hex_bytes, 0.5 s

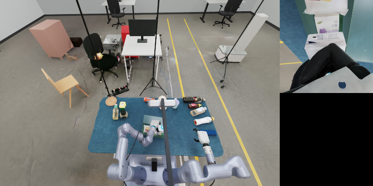R 476 1092 381, -46 79 41, -1 -47 88, 69, tips -23 85 129, -37 143 142, -32 79 89, -45 82 71, -59 81 57. L 163 1139 467, 47 87 -16, 28 3 96, 62, tips -2 88 128, 13 140 146, 18 81 91, 33 83 75, 50 82 65. Camera 1285, -2 77 63, 100 3 0

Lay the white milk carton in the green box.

80080080080080080043A80080080080080080080080080080080080080080080088D80D900800800800D61800800800800800800800800800800800800800800800
